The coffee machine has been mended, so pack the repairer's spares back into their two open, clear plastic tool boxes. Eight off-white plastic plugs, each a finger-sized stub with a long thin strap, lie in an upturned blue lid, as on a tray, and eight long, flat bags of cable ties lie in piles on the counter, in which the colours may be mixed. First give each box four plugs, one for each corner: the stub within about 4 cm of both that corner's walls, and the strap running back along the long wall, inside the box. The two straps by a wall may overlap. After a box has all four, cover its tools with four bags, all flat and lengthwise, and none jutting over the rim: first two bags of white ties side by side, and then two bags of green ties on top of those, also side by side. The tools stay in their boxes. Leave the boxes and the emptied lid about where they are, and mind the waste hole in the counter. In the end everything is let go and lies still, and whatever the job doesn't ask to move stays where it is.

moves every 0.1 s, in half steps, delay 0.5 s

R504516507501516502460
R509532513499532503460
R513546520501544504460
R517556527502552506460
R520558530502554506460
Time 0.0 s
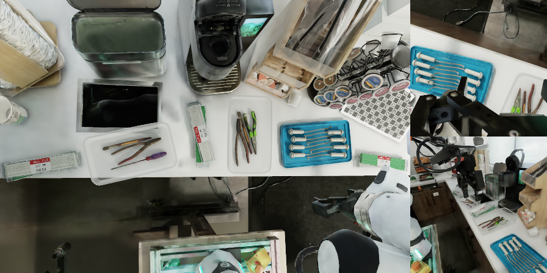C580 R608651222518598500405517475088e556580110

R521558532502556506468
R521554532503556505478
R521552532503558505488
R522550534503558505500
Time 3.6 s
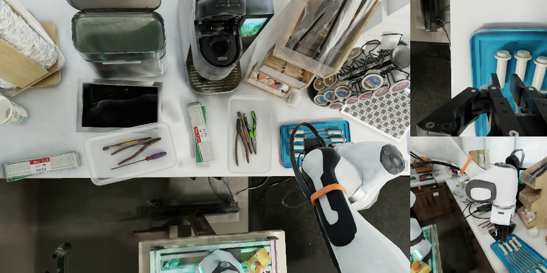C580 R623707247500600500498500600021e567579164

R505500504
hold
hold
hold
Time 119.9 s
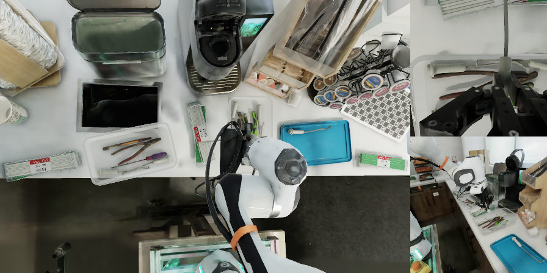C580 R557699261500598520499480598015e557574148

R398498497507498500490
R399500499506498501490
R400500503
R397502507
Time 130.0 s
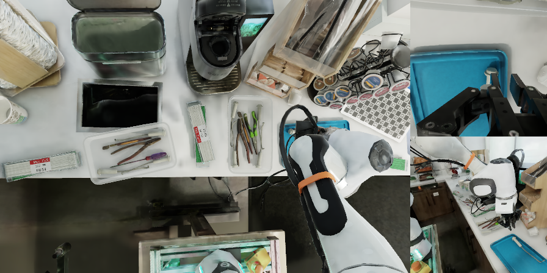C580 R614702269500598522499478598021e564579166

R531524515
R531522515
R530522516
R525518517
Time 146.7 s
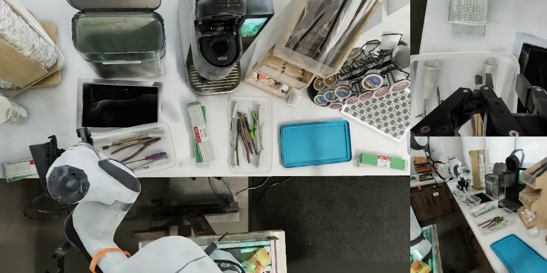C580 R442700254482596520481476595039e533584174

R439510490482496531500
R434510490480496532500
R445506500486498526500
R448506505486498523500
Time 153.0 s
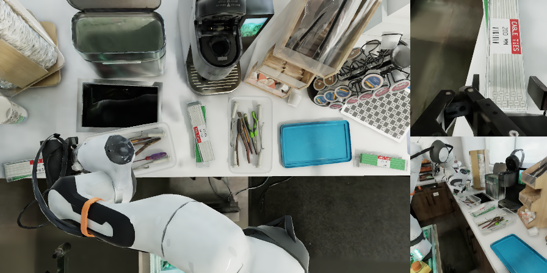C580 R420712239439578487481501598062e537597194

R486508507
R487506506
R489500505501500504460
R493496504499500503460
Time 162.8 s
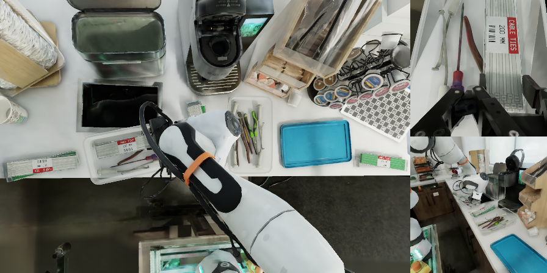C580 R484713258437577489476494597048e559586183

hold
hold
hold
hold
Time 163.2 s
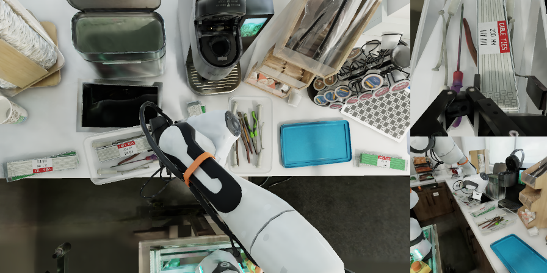C580 R484712258437577489476494597051e559586183

hold
hold
hold
hold
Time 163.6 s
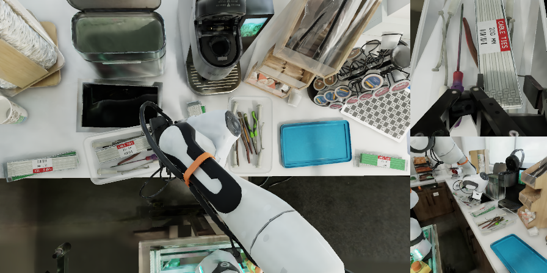C580 R484712258437577489476494597053e559586182

R496498498510496501509
R494494494521492499509
R491494489531488499506
R492494484536486496500
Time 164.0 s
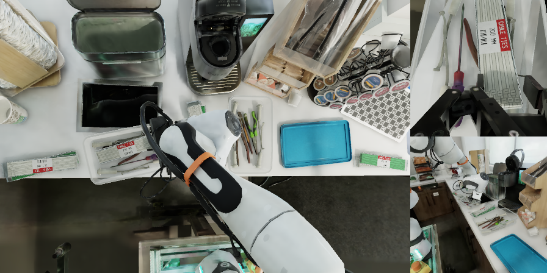C580 R484712258437577489476495597053e559586182

R495494482530488495500
R504494483524490494500
R507494488516494495500
R510496493511498495500
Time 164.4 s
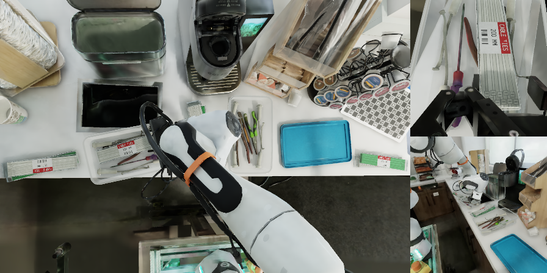C580 R483712258436576491474489596062e559586182

R508496497509500496500
R506498498508500497500
R505498497508500497500
R505498497506500498500
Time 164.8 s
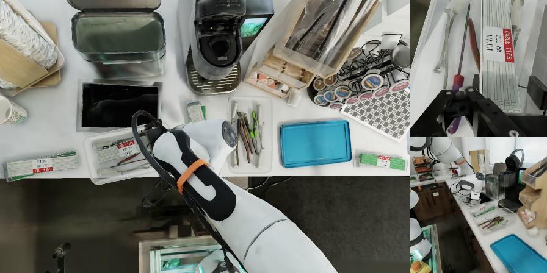C580 R481712256437577495469480593062e557584180

R503496498
hold
hold
hold
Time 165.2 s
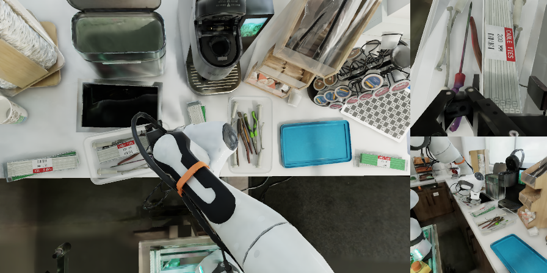C580 R482712256437578497469478592062e557584179

hold
hold
hold
R498506501486502497500
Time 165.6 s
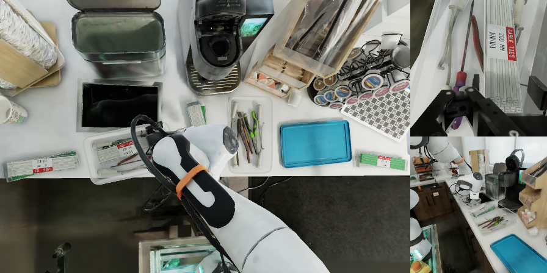C580 R482711256438578499468476592062e557583177

R497510502474504493500
R497512502466504491500
R493512507464504492500
R489510509472502497500
R489510509480502499500
R491510508486500500500
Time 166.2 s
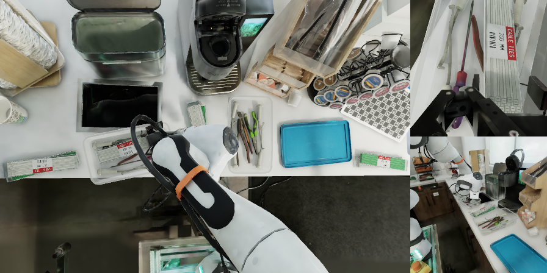C580 R483712256439579498469478592062e556583177

R493508504490500499500
R492506503491500501500
R492506503493500500500
R495506503493498500460
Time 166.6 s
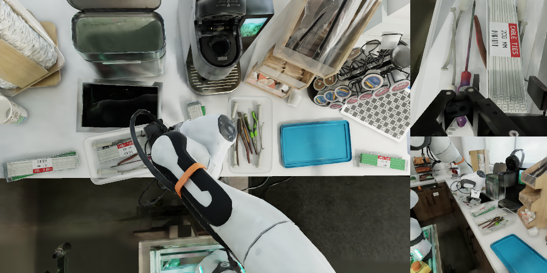C580 R483712255442581489470491595062e557584179

R495504503496498501460
R498502504497500499460
R498500501500500500460
R500502500500500500460
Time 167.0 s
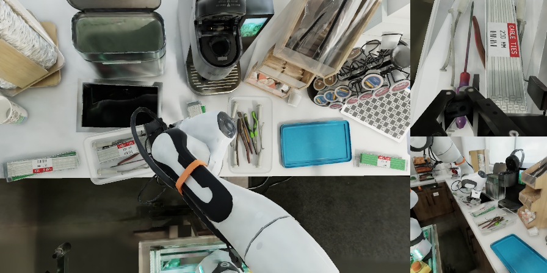C580 R483713256442580488470493595062e557585181

R501500497500500500460
hold
R502494499502500506490
R503488501502502513490
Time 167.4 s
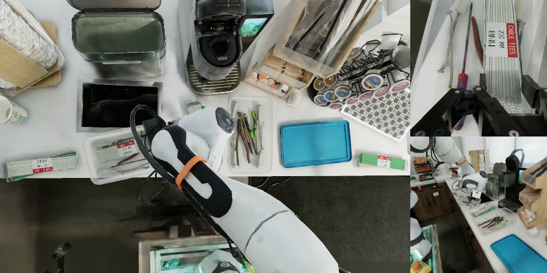C580 R482713256442580485470496595048e558586183

R504484502505502518490
R508480505508502523490
R511482510508506519490
R511484510506508513490
R506488506504506507490
R503492501503504505490
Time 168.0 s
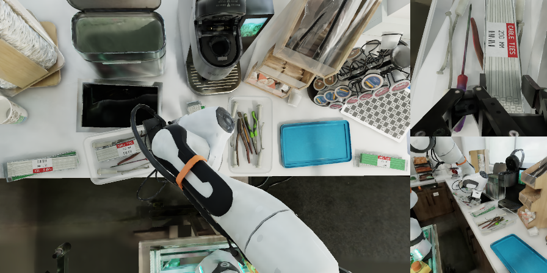C580 R482713257440579485471495595048e558586183

R501496502505504504490
R500500500505504504490
R501504502505504504490
R503508501505504504490
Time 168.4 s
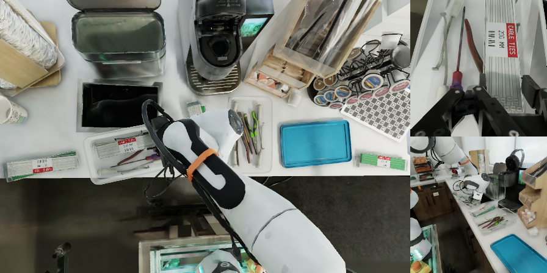C580 R484711259434574489474492596048e560587183

R503508501507504503490
R504506502506502501490
R504502502506502501490
R504500502506502501490
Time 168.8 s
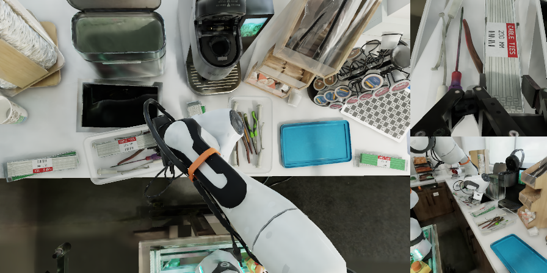C580 R484712259434574489475492597048e560587183

R504500502506502501490
R504500502506502501490
R504500502506502501490
hold
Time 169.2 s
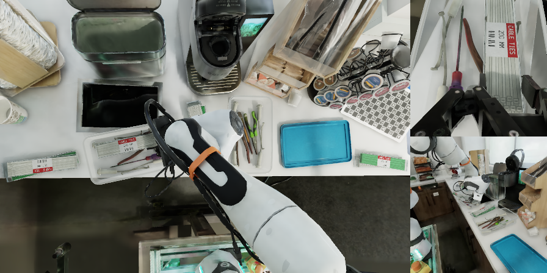C580 R483713259433573489476493597048e560587184

hold
hold
hold
hold
hold
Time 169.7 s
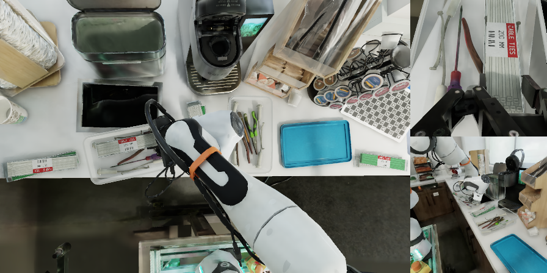C580 R484713259433573490476491597048e561587184

R503500501502500499514
R503500501502500499505
R503500501502500499505
hold
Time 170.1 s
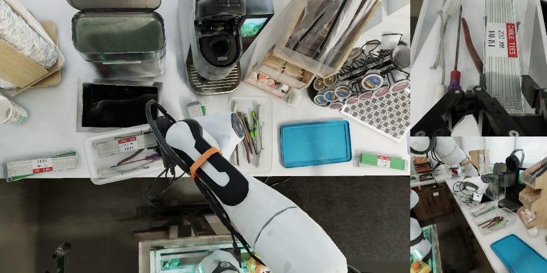C580 R484713259432573491476490597048e561587184

R498496497
R496494498
R496494498
R497494499
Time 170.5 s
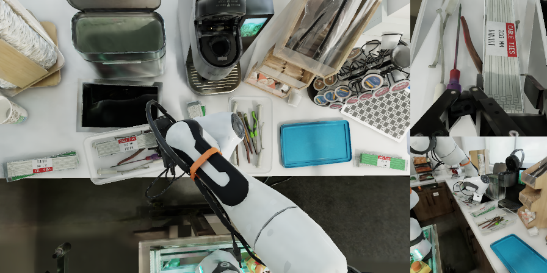C580 R484713259433573492477490597053e561587184

R499496498
R499496498
R498498497
R498498497
R498498497
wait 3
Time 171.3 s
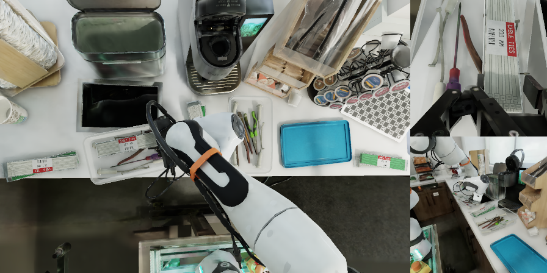C580 R484713259433574492477489597053e561587183

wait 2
R493460497
R485418495498502501500
R461410492497502499509
R441416486497504499509
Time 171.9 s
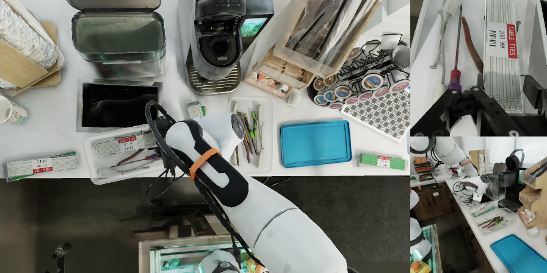C580 R484713259433573492476489597053e560586183

R449448488497504499507
R441474483496504501500
R436492482494506502500
R425502480494506502500
R417506482494506502500
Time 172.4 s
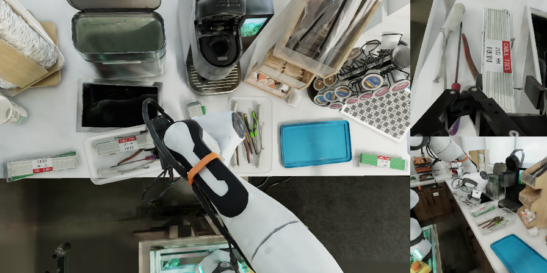C580 R480704258431572491476490597059e558584178

R411510484496508501500
R407512489495508503500
R405514490495508503500
R405512493493508504500
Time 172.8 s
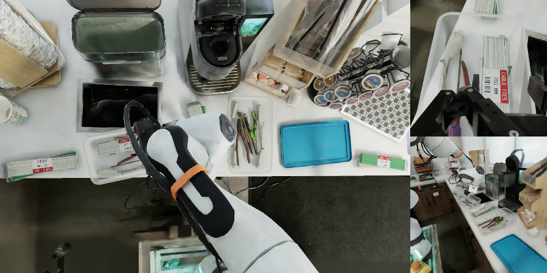C580 R471698255431571490476491597062e553581174

R402510497494510506500
R400508501494510506500
R397508500494510506500
R397508500493508507500
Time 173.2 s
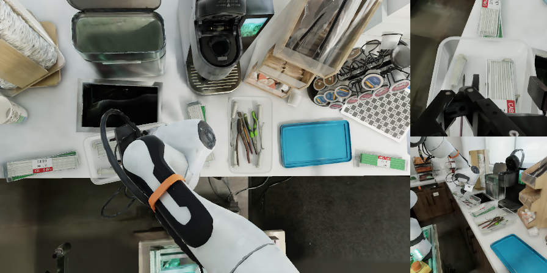C580 R458698249431571489477493597062e550582174

R396508498494508509500
R396510501494510509500
R396512501494510509500
R395512499493510507500
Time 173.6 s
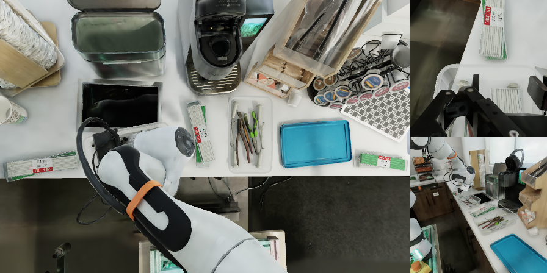C580 R444698245430570489479494598062e547584178

R421512506494510506500
R427514509494510506500
R436516511496508505500
R437518513495508503500
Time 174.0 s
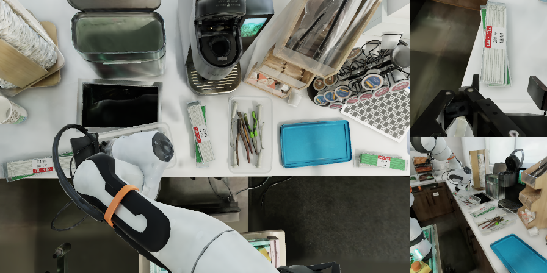C580 R431699241428568488480496598062e544587183

R450518516495508503500
R456520517497508502500
R462522518497508502500
R463524517497508502500
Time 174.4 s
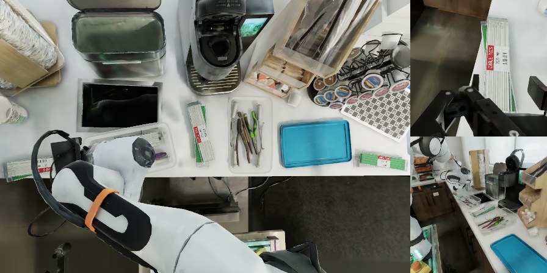C580 R421699239427567488481497598062e541590186

R464524518497508502500
R466522517498508501500
R469522518498508501500
R469522518498508501500
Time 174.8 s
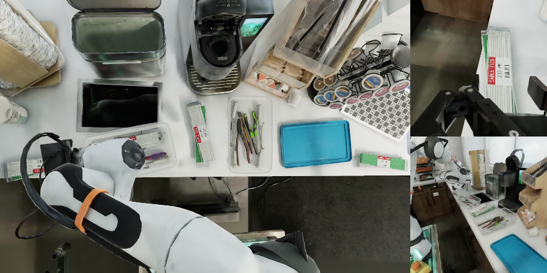C580 R415699237426566488482498598062e539592189

R470520517498508501500
R477520520497508499500
R483518521497508499500
R486516523497508499500
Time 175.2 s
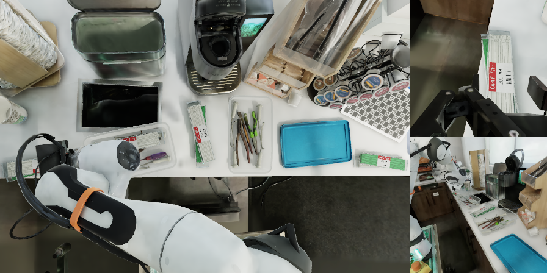C580 R411701236425565488482498598062e537594191

R488516522498506501500
R488516522498506501500
R489516519498506501500
R489514517
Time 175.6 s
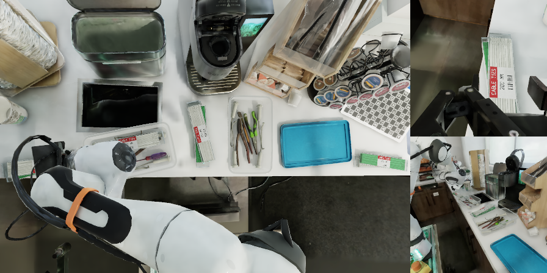C580 R409701236425565488483499598062e536595192

R490510511
R494506506
hold
hold
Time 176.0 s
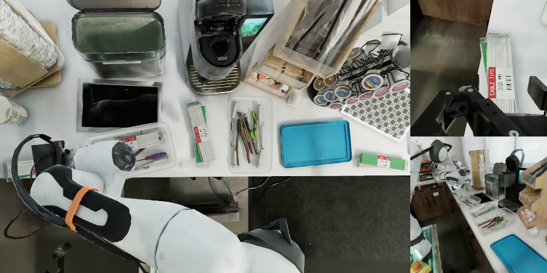C580 R409702237424564488484499599062e536596193

R502496499
R503496498
R503498498
R503498498
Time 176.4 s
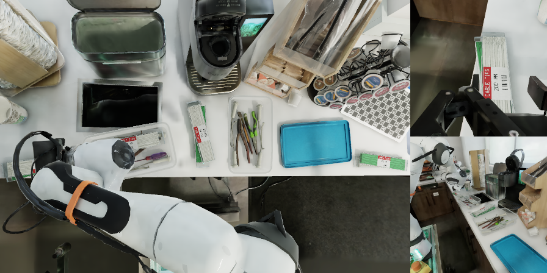C580 R408704238424564489486500599062e535598195

R503498498
R503498498
R503498498
R503498498
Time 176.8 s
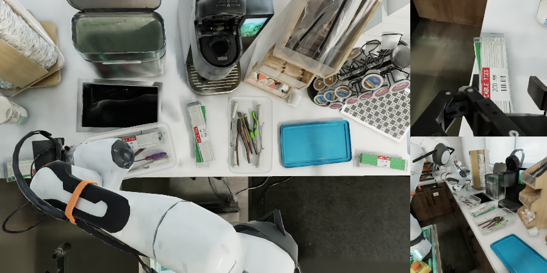C580 R407703239424564489486500599062e535599195

R503498498
R503498498
R503498498
R505500497
R505500497
R504502495
R503502498
hold
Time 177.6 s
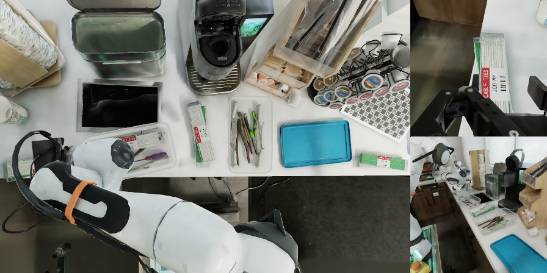C580 R407703239424564490486499599062e535598195

hold
hold
hold
R503520498
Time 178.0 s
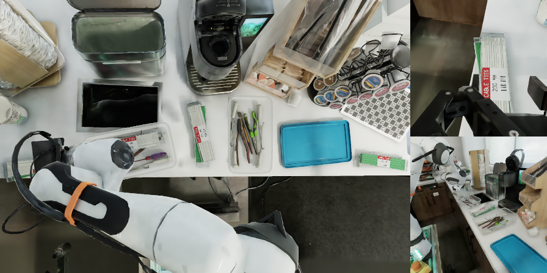C580 R408703239424564490486499599062e535598195

R505536497
R503540498
R500544500
R495544503
R493540504
R492538505
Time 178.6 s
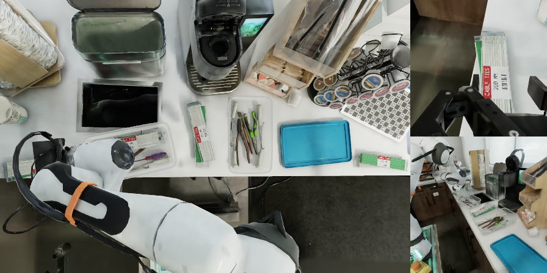C580 R408704238424565489486500599062e535598195

R488532508
R487530509
R488522510
R486522512
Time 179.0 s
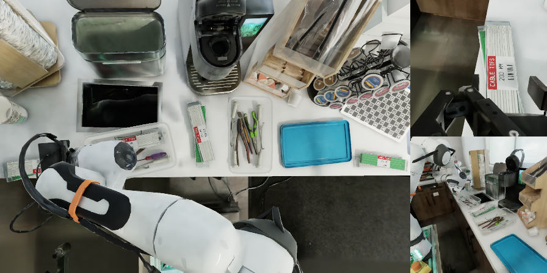C580 R410709237425566489486501599062e535600196

R484522513
R484518513
R483514514502502506500
R483510514502502506500
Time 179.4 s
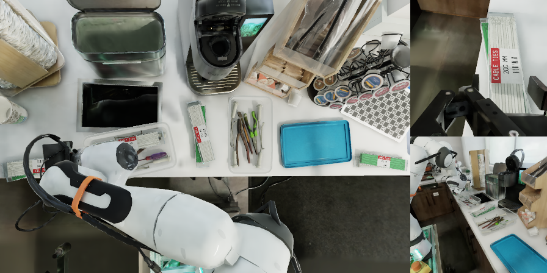C580 R411713237426566488485501599062e535602199

R483508514502502506500
R482508512503502505500
R482508512
R482506509
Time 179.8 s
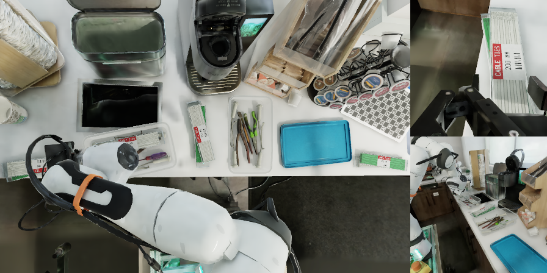C580 R411715236426566488485501599062e535603200

R486504504
R489500502
R494498499499500503460
R497494499500500500460
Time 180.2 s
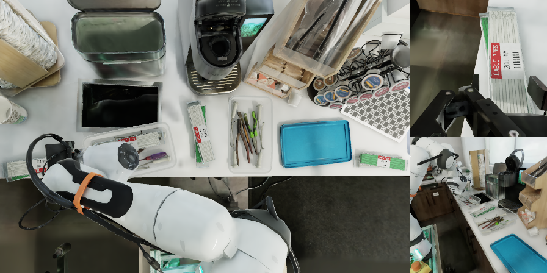C580 R411716237426566489486500599062e535604200

R502494499500500500460
R503496498500500500460
R503496498500500500460
R503496498500500500460
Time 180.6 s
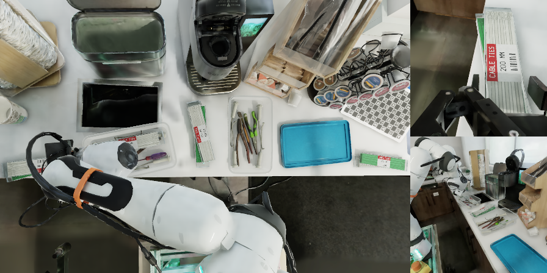C580 R409717238424565490486499599061e534606202

R503496498
R504498499
R506498498
R506498498
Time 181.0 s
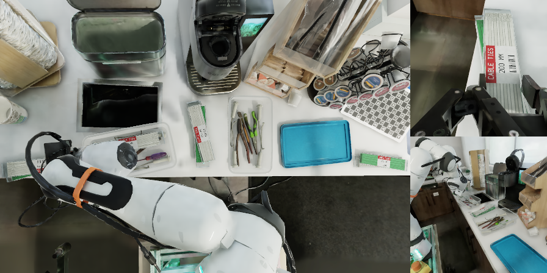C580 R408717238424564490486499599048e534607202

R506498498
R505500497
R505500497
R503500498
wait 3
R502478499
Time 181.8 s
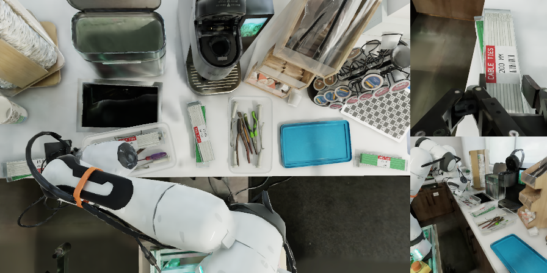C580 R408716238424564490487499599048e534607202

R502458499
R506418498499498498490
R509386496
R538390497493496497490
R568410498495494496490
R573446498494496494490
R585476499494496494490
